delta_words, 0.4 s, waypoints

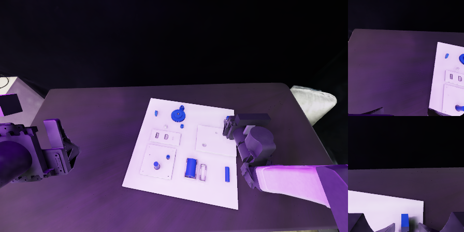R 231 528 295, -2 23 97, 100 0 2, 38. L -254 323 100, -6 68 73, 100 0 8, 74. Camera 554, 0 85 52, 100 0 0

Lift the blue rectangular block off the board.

R up 1 tipaway 0 close 38 L right 0 tipaway 0
